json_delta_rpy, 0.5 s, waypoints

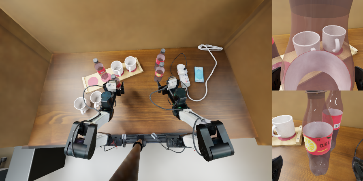R 396 -139 158, 92 32 -23, 33 -95 0, 93. L 386 197 145, 96 -12 -23, -13 -99 0, 93. Camera 56 25 879, 34 4 -94, 1 -100 -4

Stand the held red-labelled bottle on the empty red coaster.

{"right": {"position": {"x": -0.1, "y": 0.0, "z": -0.1}, "rotation": {"roll": -0.1, "pitch": 0.0, "yaw": 0.0}}, "left": {"position": {"x": 0.2, "y": -0.8, "z": 0.5}, "rotation": {"roll": -0.1, "pitch": -0.1, "yaw": -0.3}, "grip": 0.57}}
